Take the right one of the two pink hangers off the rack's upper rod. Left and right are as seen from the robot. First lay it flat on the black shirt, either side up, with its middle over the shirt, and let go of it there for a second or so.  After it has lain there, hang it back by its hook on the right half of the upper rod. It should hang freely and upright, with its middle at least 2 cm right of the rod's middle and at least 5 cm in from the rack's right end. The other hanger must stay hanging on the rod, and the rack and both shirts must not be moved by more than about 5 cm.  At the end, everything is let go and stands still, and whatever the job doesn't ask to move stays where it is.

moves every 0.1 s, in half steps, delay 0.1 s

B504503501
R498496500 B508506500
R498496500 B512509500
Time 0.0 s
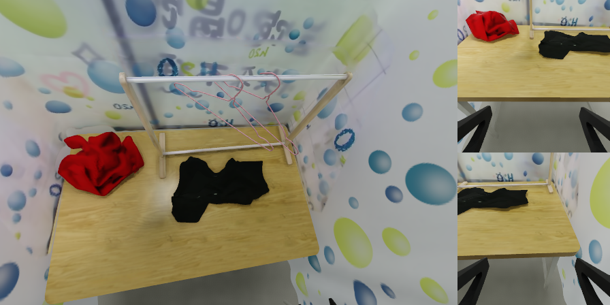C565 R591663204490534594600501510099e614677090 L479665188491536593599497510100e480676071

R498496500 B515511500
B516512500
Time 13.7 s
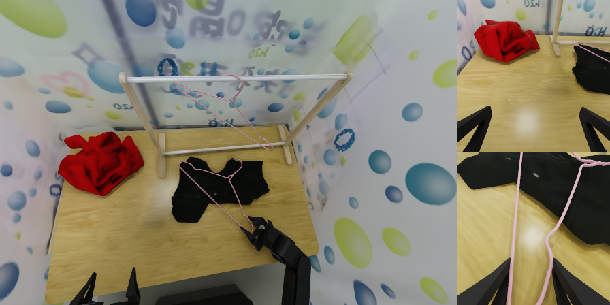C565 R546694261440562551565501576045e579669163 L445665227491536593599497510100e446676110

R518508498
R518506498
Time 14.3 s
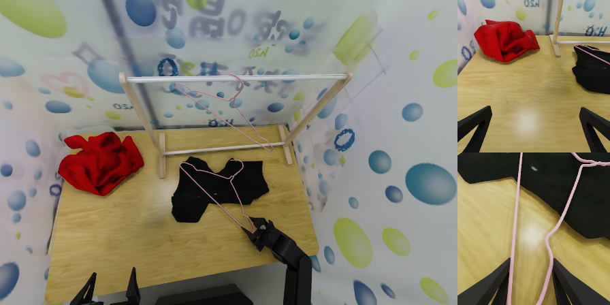C565 R548695261441563551566500575045e581669163 L445665227491536593599497510100e446676110

hold
hold
R502500500500500500527
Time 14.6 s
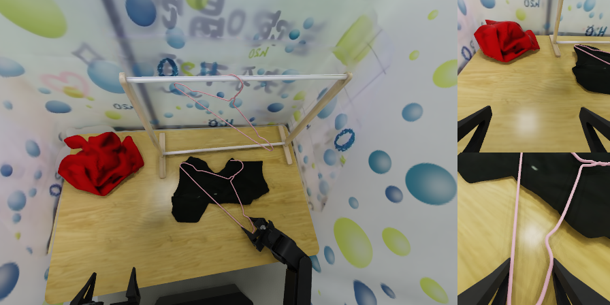C565 R548695261441563551566500575045e581669163 L445665227491536593599497510100e446676110

R500500500500500500527
R500500500500500500525
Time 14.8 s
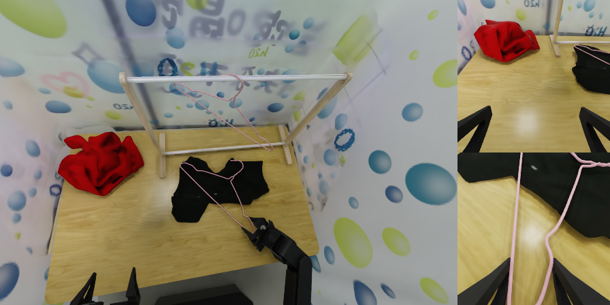C565 R548695261441563551566500575055e581669163 L445665227491536593599497510100e446676110

R500500500500500500507
hold
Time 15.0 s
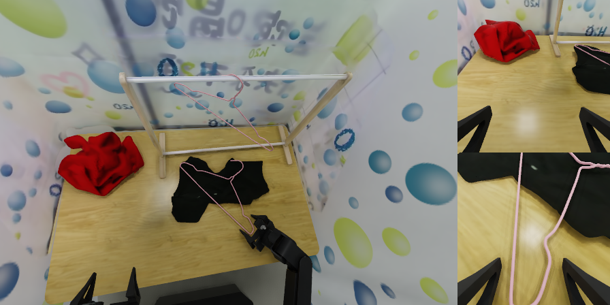C565 R548695261441563551566500575070e581669163 L445665227491536593599497510100e446676110

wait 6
R500504502502500502500
R500506502504500502500
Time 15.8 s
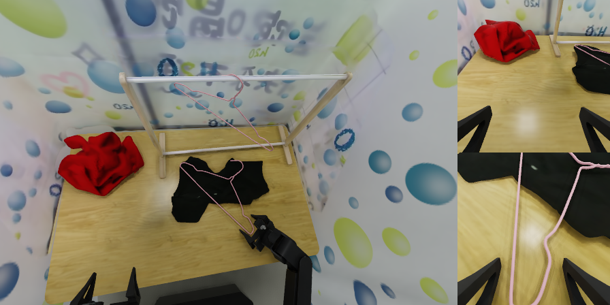C565 R548695261441563551566500575070e581669163 L445665227491536593599497510100e446676110

R502510500
R502506498
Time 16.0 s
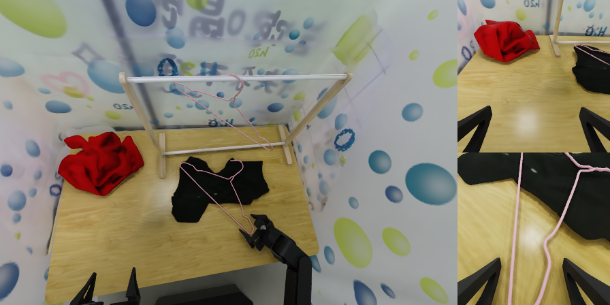C565 R548695262440561552566500575070e581669163 L445665227491536593599497510100e446676110

R500504498
hold
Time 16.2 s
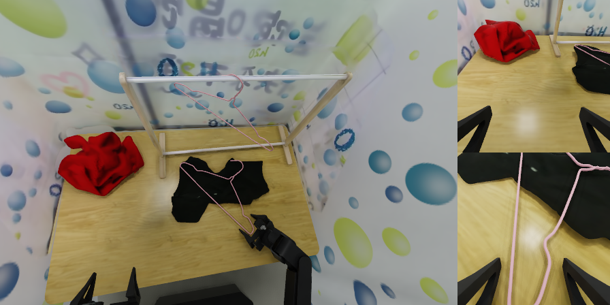C565 R548696262440562552566500575070e581669163 L445665227491536593599497510100e446676110

hold
R500502498500500500460
R500502498500500500460
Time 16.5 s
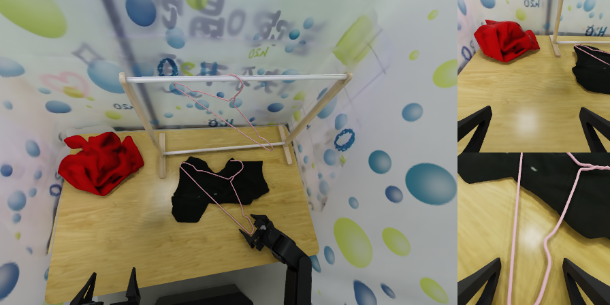C565 R548696262441562552566500575064e581669163 L445665227491536593599497510100e446676110

R500500500500500500460
R500500500500500500460
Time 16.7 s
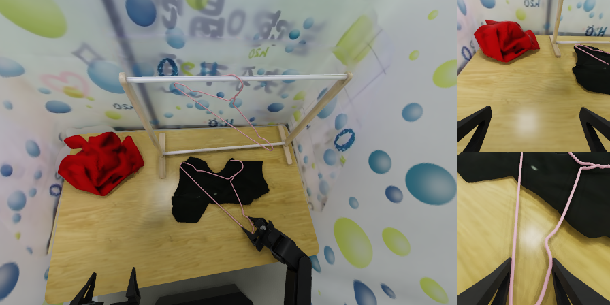C565 R548696261441562552566500575045e581669163 L445665227491536593599497510100e446676110

R500498500500500500460
R500500500500500500460
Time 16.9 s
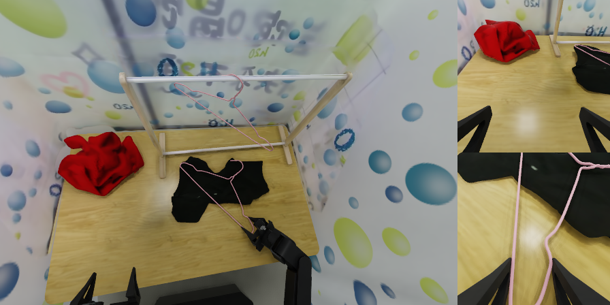C565 R548696261441562552566500575045e581669163 L445665227491536593599497510100e446676110

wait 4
R502476502502502498490
R504452504
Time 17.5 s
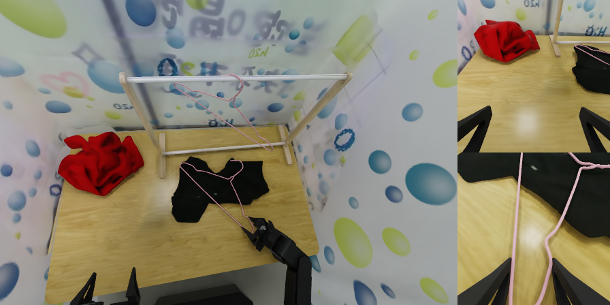C565 R548696261441562551566500575045e581669163 L445665227491536593599497510100e446676110

R514418518511506493490
R522392535521510490490
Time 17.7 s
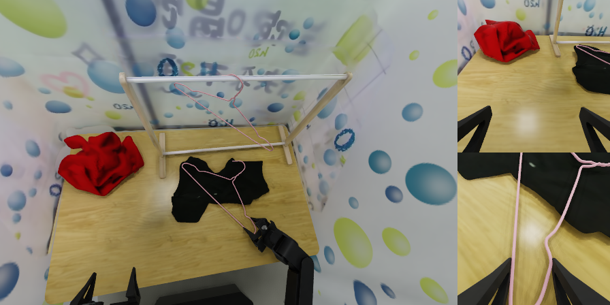C565 R550694261444566551567499575045e581669163 L445665227491536593599497510100e446676110

R540384557534514482490
R560384577541520473490
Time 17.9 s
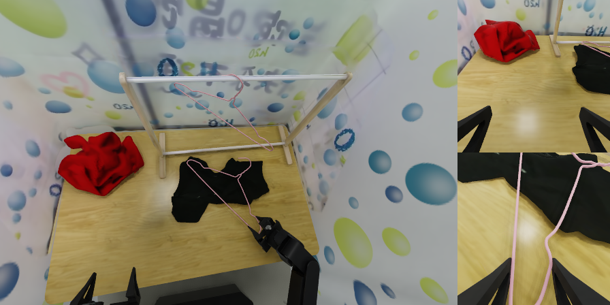C565 R553689262448566554568494573045e581669163 L445665227491536593599497510100e446676110

R574396579542520465490
R580408576543518461490
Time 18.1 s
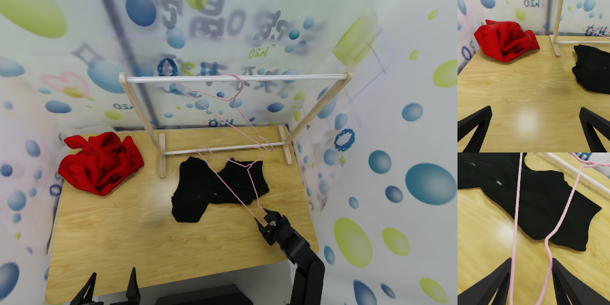C565 R561679270462563568573475564045e583667165 L445665227491536593599497510100e446676110

R573420569539516458490
R563422566537514458490
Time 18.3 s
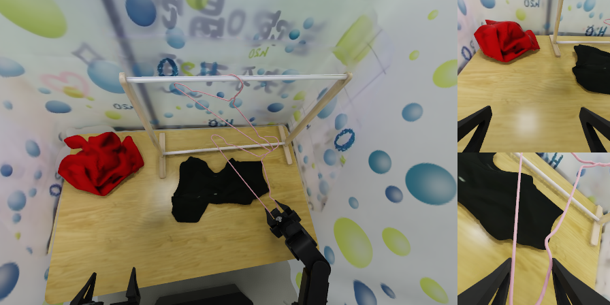C565 R570673277476558578572456554045e588665167 L445665227491536593599497510100e446676110

R553416562539510458490
R553416562539506458490
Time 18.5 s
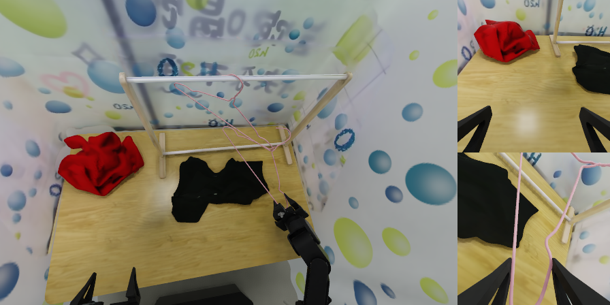C565 R576670282487553584568444547045e591663169 L445665227491536593599497510100e446676110

R548418558539504458490
R546422554537502458490
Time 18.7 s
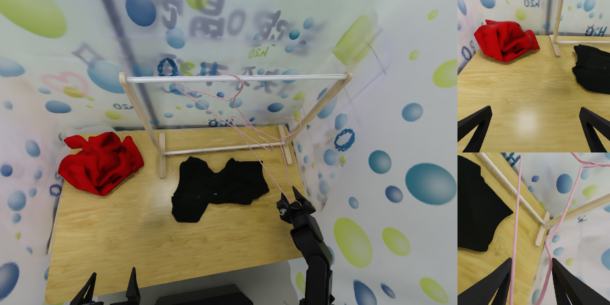C565 R581662287497542591559428536045e595661171 L445665227491536593599497510100e446676110

R533424546535496460490
R529422544535492462490
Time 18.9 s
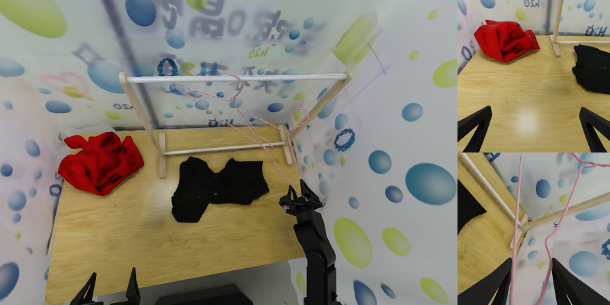C565 R587653294504526596544413522045e600657173 L445665227491536593599497510100e446676110

R521412543536486464490
R516410540534482466490
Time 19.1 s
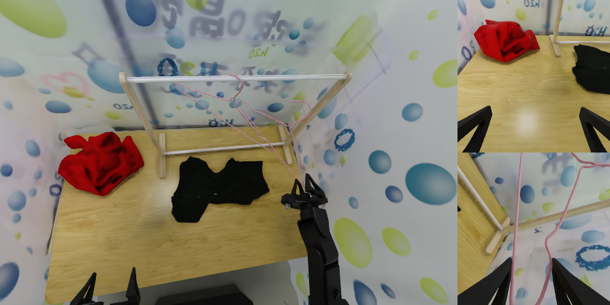C565 R589646297502513599530405511045e604653175 L445665227491536593599497510100e446676110

R504412539529482473490
R495414540526486481490
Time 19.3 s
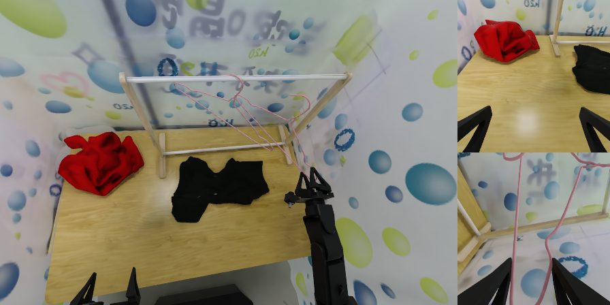C565 R590638301496501600519402502045e607649178 L445665227491536593599497510100e446676110

R486432539517492490490
R482450534507496495490
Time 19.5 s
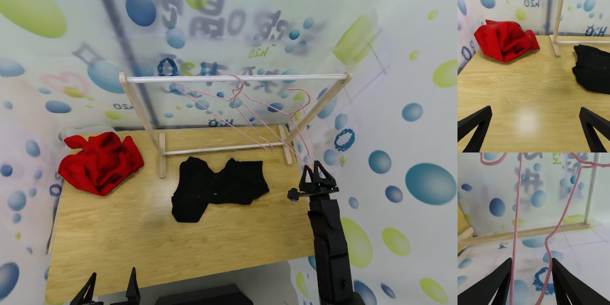C565 R589631304491493599513401494045e608645181 L445665227491536593599497510100e446676110

R488470521
R489480511
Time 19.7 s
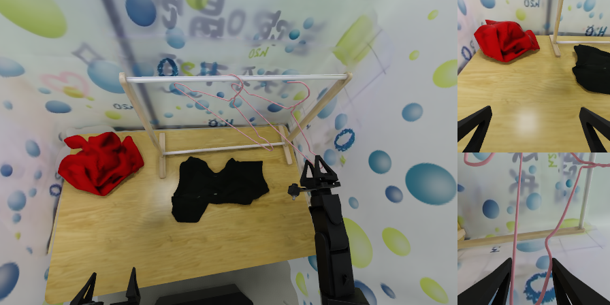C565 R589627306491492599511401493045e608643183 L445665227491536593599497510100e446676110

R491490505
R491490505
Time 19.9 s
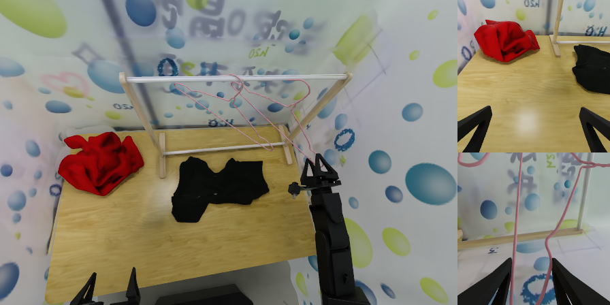C565 R589627307491492599510401493045e607643184 L445665227491536593599497510100e446676110

R492488503
R492490503
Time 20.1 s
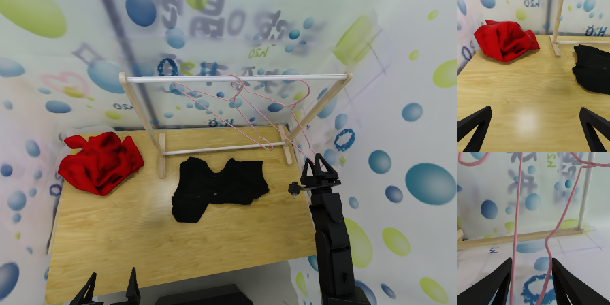C565 R589626307491492599510401493045e607643184 L445665227491536593599497510100e446676110

R492494501
R492498501
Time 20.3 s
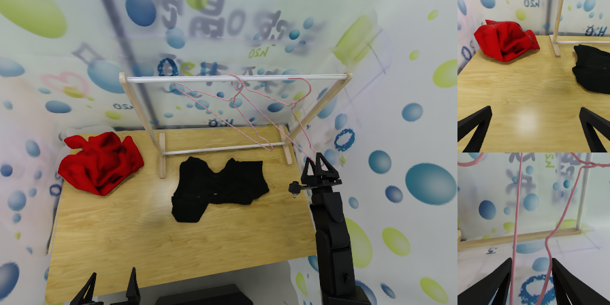C565 R589626307491491599511401492045e607642185 L445665227491536593599497510100e446676110

R494498501
R496498500
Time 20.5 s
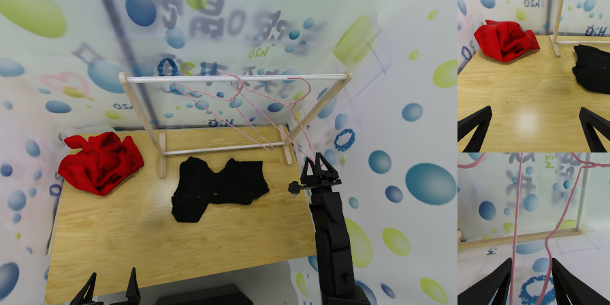C565 R588626307490491599511401492045e607642185 L445665227491536593599497510100e446676110

hold
hold
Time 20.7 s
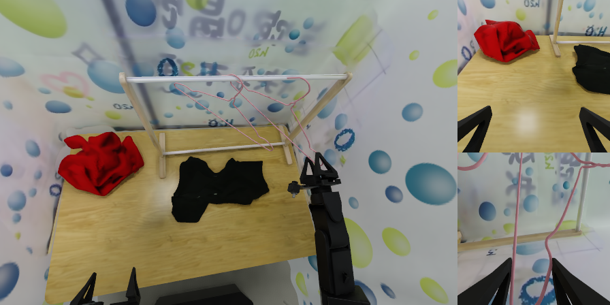C565 R588626307490491599511401492045e607642185 L445665227491536593599497510100e446676110

hold
R486502515
R475502529
R456512547500502502490
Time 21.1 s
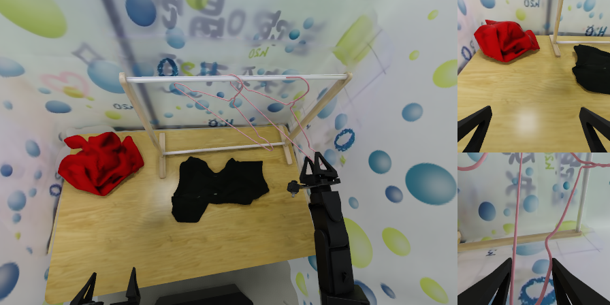C565 R587625309490491599510401492045e606642186 L445665227491536593599497510100e446676110

R451524555
R460550548
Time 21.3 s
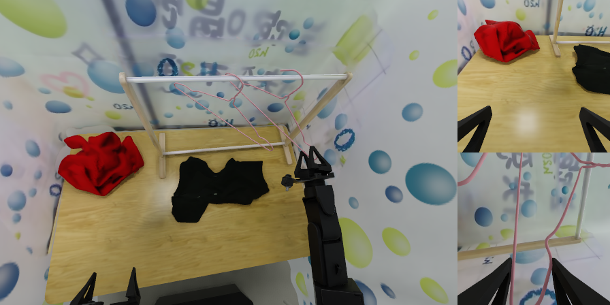C565 R582625313491489599511401490045e601640190 L445665227491536593599497510100e446676110

R476568537494502501490
R496570522492504499490
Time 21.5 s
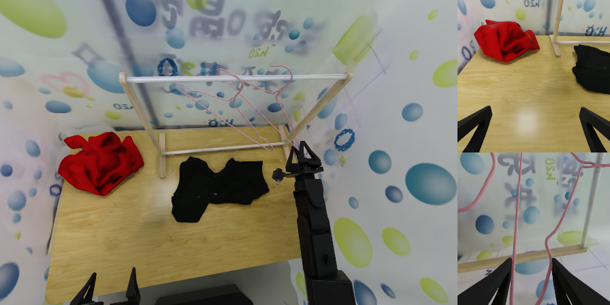C565 R577628318490488599512401489045e596639194 L445665227491536593599497510100e446676110

R501562512492502499490
R504532504
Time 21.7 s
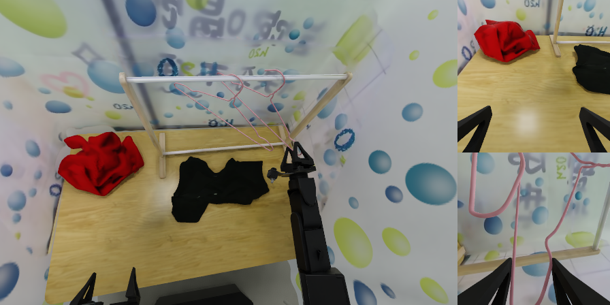C565 R576634320491491599512401492045e594639196 L445665227491536593599497510100e446676110

R504514502
R502504502
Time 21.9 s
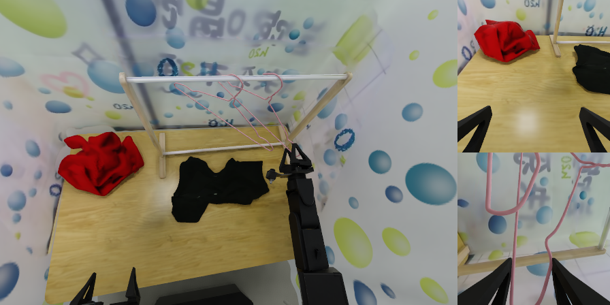C565 R576636320491491599512401492045e593639196 L445665227491536593599497510100e446676110

R502504502
R502504502
R500504500
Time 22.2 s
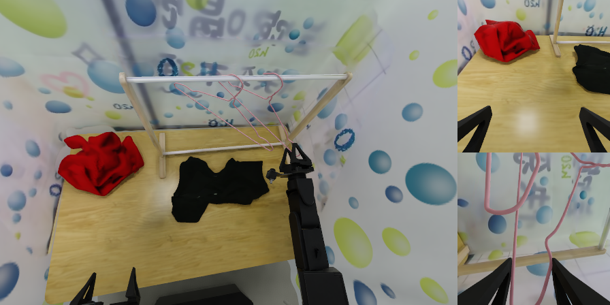C565 R577636320491491599511401492045e593639196 L445665227491536593599497510100e446676110

R500506500
R500504500
R500506500
R500504500
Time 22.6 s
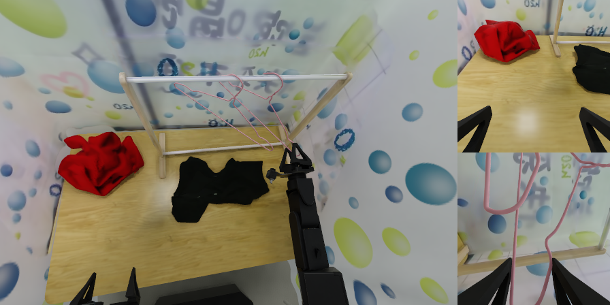C565 R577636320491491599511401492045e593639196 L445665227491536593599497510100e446676110

hold
R500502500500500500527
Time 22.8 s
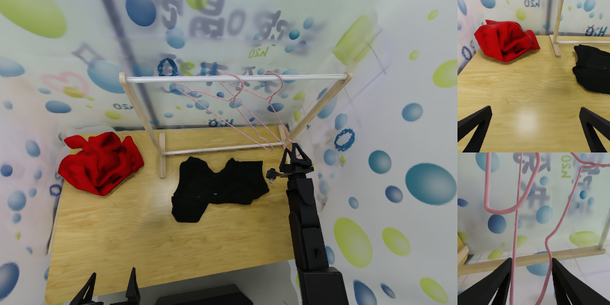C565 R577636320491491599511401492045e593639196 L445665227491536593599497510100e446676110

R500502500500500500527
R500502500500500500525
